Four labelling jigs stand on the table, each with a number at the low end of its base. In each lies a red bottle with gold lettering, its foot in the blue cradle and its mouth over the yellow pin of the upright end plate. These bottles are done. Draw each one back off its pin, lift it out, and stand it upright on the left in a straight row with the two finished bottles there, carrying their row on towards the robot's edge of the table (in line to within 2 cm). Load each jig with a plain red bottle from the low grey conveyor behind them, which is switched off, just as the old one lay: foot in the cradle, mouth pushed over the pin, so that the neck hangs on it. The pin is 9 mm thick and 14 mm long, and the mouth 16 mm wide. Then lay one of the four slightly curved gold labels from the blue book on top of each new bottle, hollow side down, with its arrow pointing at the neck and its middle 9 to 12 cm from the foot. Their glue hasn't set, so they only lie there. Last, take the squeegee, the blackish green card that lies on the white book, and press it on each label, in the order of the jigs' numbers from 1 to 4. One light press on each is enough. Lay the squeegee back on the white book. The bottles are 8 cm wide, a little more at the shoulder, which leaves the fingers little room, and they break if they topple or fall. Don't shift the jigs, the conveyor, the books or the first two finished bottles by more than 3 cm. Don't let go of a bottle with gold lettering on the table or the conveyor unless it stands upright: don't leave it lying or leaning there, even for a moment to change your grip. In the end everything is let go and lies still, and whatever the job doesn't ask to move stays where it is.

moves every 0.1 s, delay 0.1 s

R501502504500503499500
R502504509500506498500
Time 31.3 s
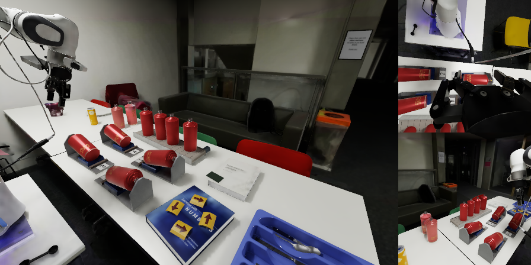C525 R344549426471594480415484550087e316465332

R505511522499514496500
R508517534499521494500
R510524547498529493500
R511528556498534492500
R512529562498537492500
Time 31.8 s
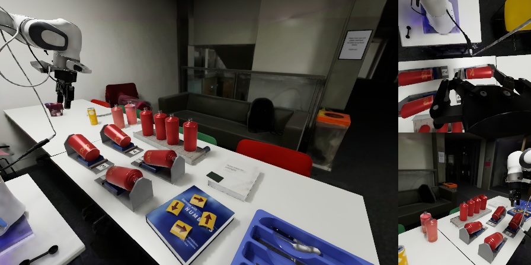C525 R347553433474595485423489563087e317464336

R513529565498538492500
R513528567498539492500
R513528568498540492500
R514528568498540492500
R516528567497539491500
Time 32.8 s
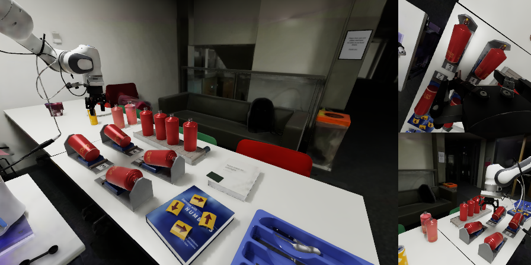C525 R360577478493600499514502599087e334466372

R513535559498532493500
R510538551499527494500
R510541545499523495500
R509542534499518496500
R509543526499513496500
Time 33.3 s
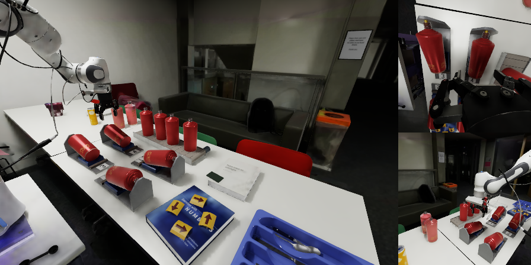C525 R364591494501600498548501588087e343474389

R507535518500508497500
R505527513500505498500
R504514509500503498500
R504504508
R503499507
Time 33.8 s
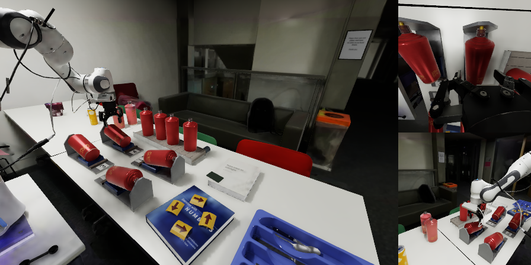C525 R366603498502600496555502584087e347480397

R503497506
R502498505
R503499504
R502500503
R501500502
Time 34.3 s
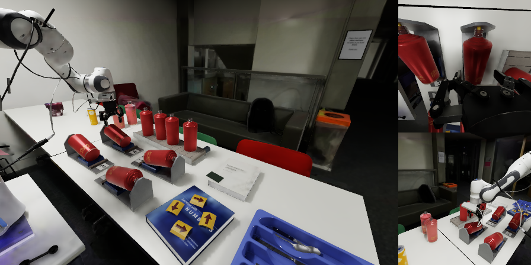C525 R366603499503600497556501583087e347480398

hold
hold
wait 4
R500504499
R500508499
R501520500
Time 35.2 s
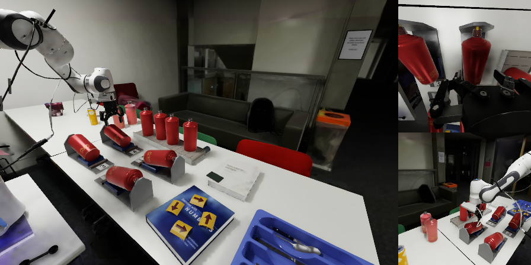C525 R367603500504600497556500583087e347481399

R501529500
R501534502
R501536503
R501531504
R501526504
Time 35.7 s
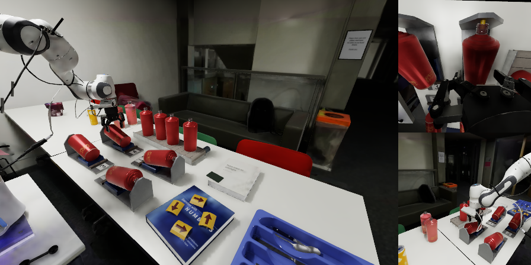C525 R367613499504600495556502583087e348485402

R501520504
R501516504
R500515503
R500515503
R499514502
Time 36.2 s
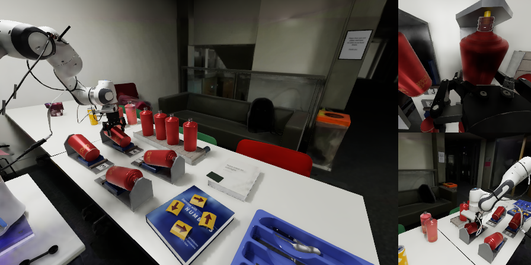C525 R368620499504600495556502583087e349488406

R499513502
R499509502
R499505502
R499502502
R499501502
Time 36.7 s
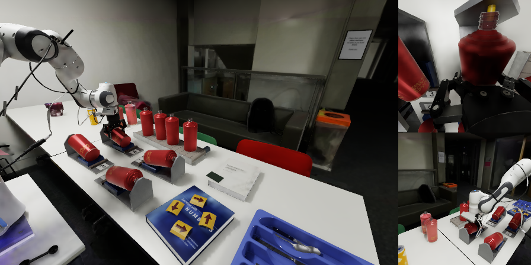C525 R368624499504600495556502583087e350490407

hold
hold
hold
hold
hold
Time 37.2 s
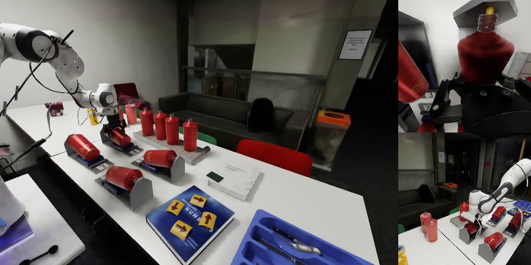C525 R368624500504600496556501583087e350490407

R500500499501500500460
R500500499501500500460
R500499499500500500460
R500499499500500500460
R500500498500500500460
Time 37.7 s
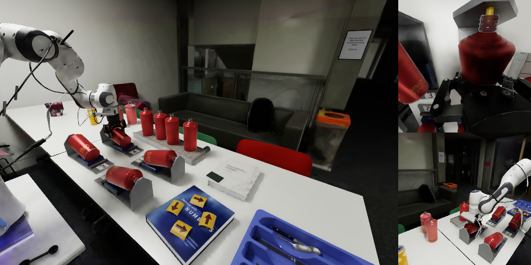C525 R368624500504600497556500583084e350490407

R500500498500500500460
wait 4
R502499497
R504498496
R509498493
R514497490
R518496487
R521495485
R519493487
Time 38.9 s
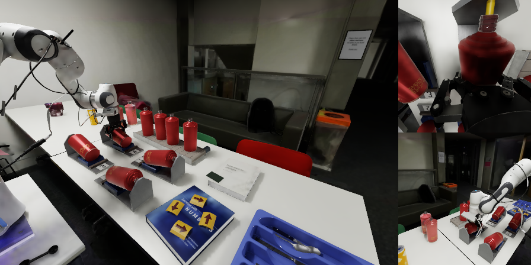C525 R370624499504600497557500582084e350489407

R514488489
R509478492
R506469494
R507447494500492500490
R508427491499486499490
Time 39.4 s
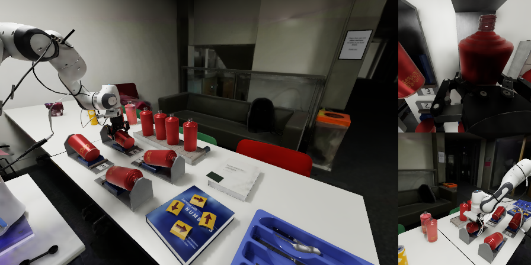C525 R375625496505600496557500582083e352489406

R506414490495476497490
R503409489493469496490
R496417493490461495490
R492427499488457493490
R487443507486453492490
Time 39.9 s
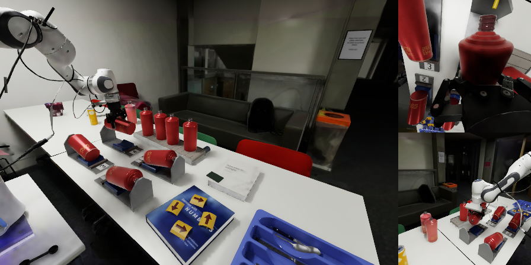C525 R377601495512599494527503596083e347480397

R482455513485451492490
R478465519483449492490
R476470523482448491490
R476473527481447491490
R477475529481447490490
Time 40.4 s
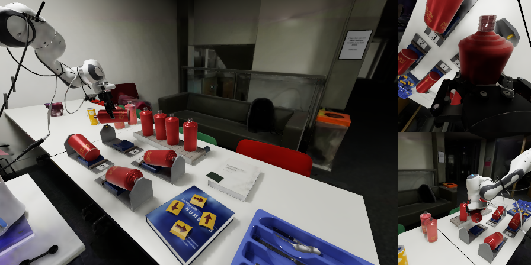C525 R369590500529595489467521592083e342479398

R477476530480448490490
R478475530479448489490
R477475531478449489490
R476475532477450488490
R475476533476451486490
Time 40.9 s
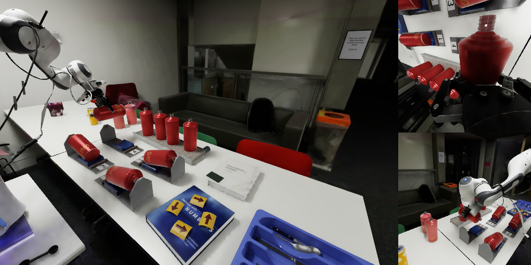C525 R358587510548588493423545545083e337483404

R474478534475452484490
R473480536474454483490
R472481537473455481490
R471483538472456480490
R471484539471456479490
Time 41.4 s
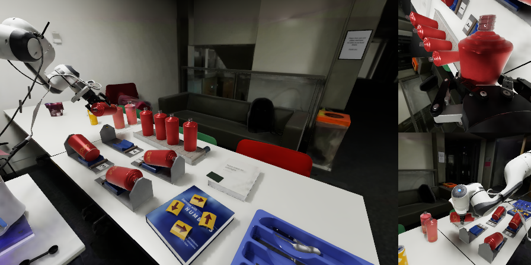C525 R346586522565576504426564478083e330490411

R469488541471458478490
R468491542471459477490
R466497544471461474490
R465502546471462472490
R465508548471464470490
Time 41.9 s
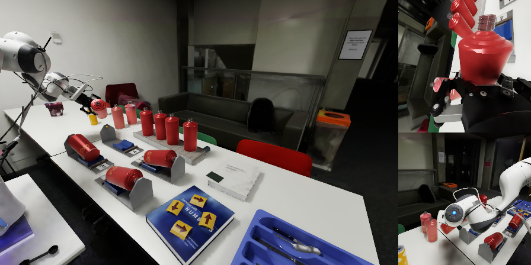C525 R332589536576562521473560424083e321501419

R464513550472465469490
R470518550474468469490
R476522549475471469490
R486525546479475471490
R494527544481478474490
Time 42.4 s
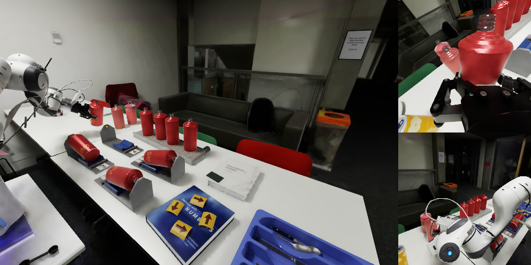C525 R317602550580545540529528409083e311520426

R504523538486483479490
R510518533489487482490
R512506527494492487490
R511497522496495490490
R508487517499498493490
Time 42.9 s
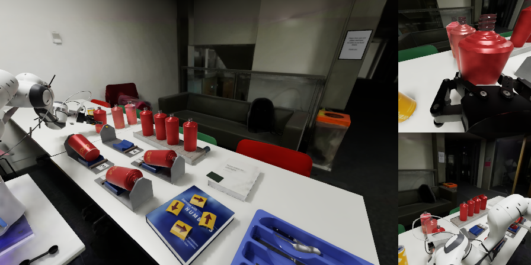C525 R317617559579536550552503415084e307538429

R506486513499500496490
R505486510
R506486509
R506486508
R506486507
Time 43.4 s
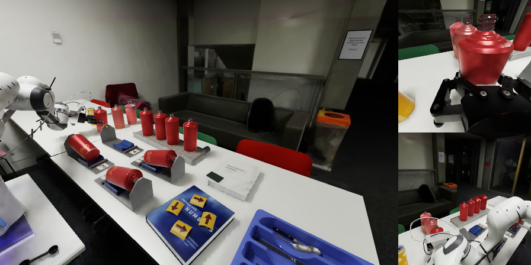C525 R317617561579534551554501416084e307541429

R506487506
R506490504
R505494501
R504498498
R502501497
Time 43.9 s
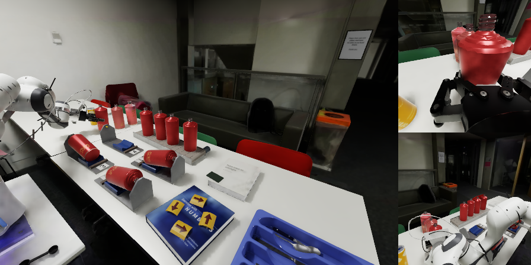C525 R318614563580533551554500416084e307542429

R501501497
R500501498
hold
hold
hold
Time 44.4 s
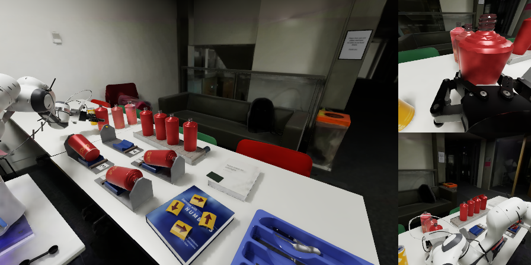C525 R319614563580532550553500415084e307543429

R501501498501500499490
R504502497
R504503497
R506504496502499498490
R508504496502499497490
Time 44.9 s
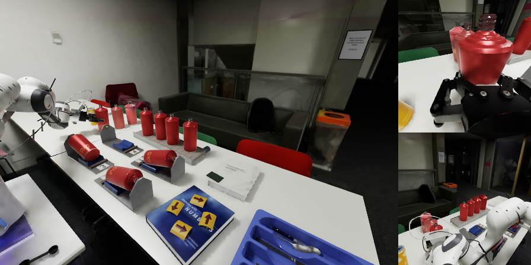C525 R319614562581532550553499415084e307543429

R509504496503499496490
R509504496504499496490
R508505497504499496490
R505503498504498497490
R502503499504498497490
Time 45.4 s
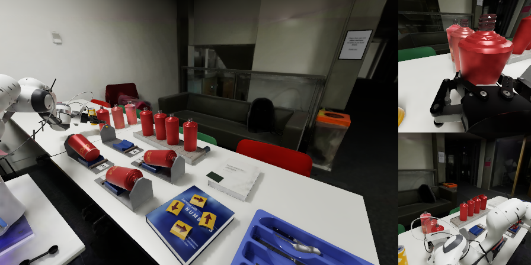C525 R322617561582531549552498414084e307543429

R500504499504498497490
R500504499503498498490
R500507499503498498490
R500509499503498498490
R500509499503498498490
R501509500503498499490
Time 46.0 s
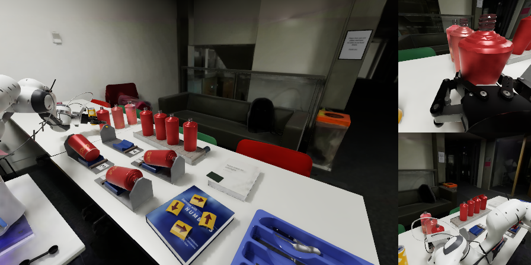C525 R322617561582529549552498415084e307544429

R501509500502498499490
R501509500
R501509500
R501509500
R501509500
R500509499
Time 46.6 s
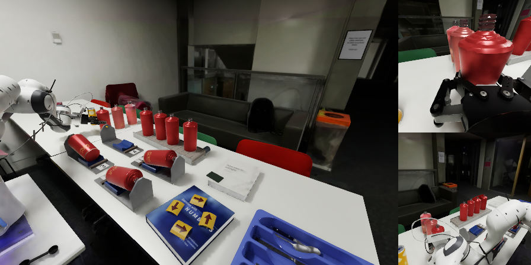C525 R322617561582527550552499415084e307544429

R500509498
R500500500500500500490
hold
hold
hold
R500500500500500500514
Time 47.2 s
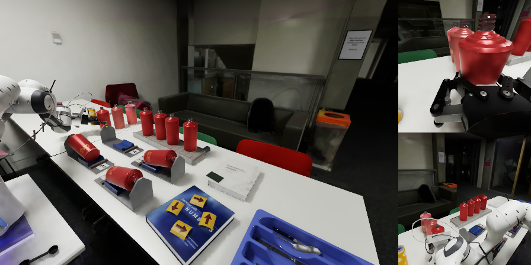C525 R323617561582526551553500415084e307545429

hold
hold
hold
hold
R498498501
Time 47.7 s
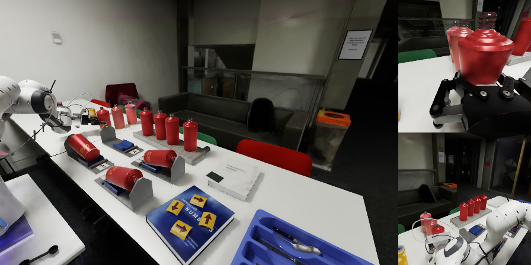C525 R323618561582525551553499415087e306545429

R499498501
R499498501
R500498501
R500498501
R499498498
R497498496
R494497493
R492496490
R487494486
R483492482
R472488474
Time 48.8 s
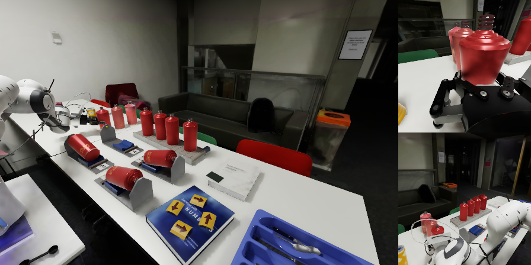C525 R320617561582525552554500416087e305544428

R463484466
R457479459
R456474455
R472464455498502501500
R489456457497502501500
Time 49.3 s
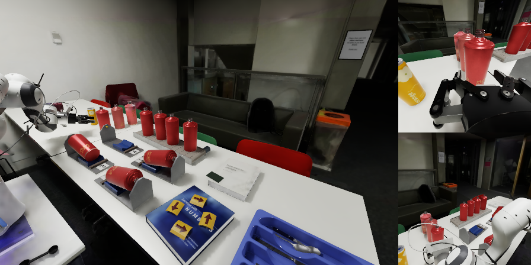C525 R304611553581524553555501416087e299535426

R519449459497502501500
R543444460497502501500
R566449458496501502500
R581456456496500503500
R591472453496498503500
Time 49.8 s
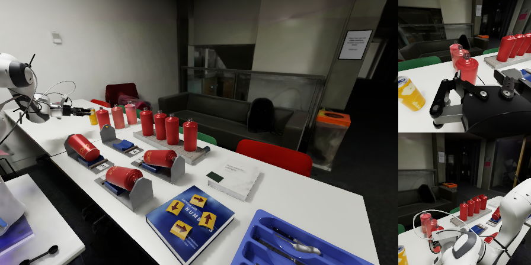C525 R310593545582525551553501415087e303513421

R596484451497497503500
R596496450497496503500
R593505450497496503500
R589510451497496503500
R586513453497496503500
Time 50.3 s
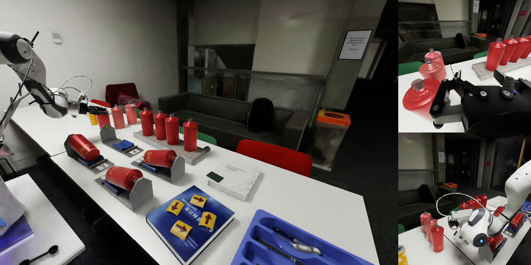C525 R348589532581528551553500415087e318493413

R581516457498496503500
R579517461498496503500
R571518471498496502500
R564518480499497502500
R551516494499497502500
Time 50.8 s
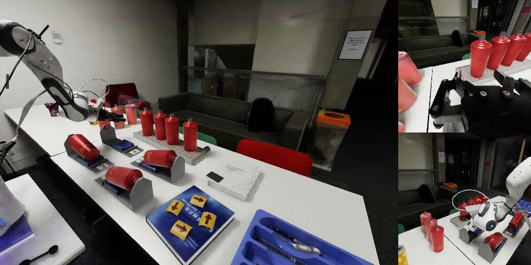C525 R382596519580531552555500416087e330487409

R541517505499497502500
R526515512500497501500
R516514516
R506512515
R500509512
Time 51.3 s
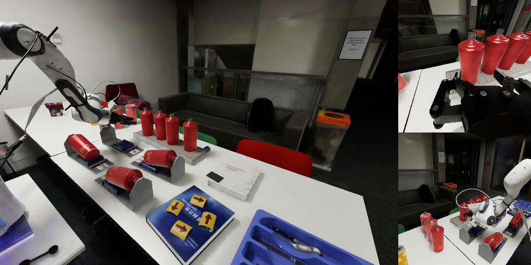C525 R397600517579532552555500416087e336489410

R497507509
R497505507
R497504506
R497504505
R498503504
